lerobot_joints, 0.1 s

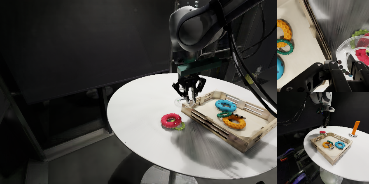R joints 17 32 -4 -97 -1 114 42, 594 130 123, -22 -10 -97, 43 88 -19, 23. Camera 280 556 435, 77 -42 -47, -50 -86 -5
{"j1.pos": 16.9, "j2.pos": 32.0, "j3.pos": -4.1, "j4.pos": -97.4, "j5.pos": -1.4, "j6.pos": 113.8, "j7.pos": 42.3, "grip.pos": 26}

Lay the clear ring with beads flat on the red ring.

{"j1.pos": 19.1, "j2.pos": 39.4, "j3.pos": -3.8, "j4.pos": -87.4, "j5.pos": -2.6, "j6.pos": 110.2, "j7.pos": 45.0, "grip.pos": 0}
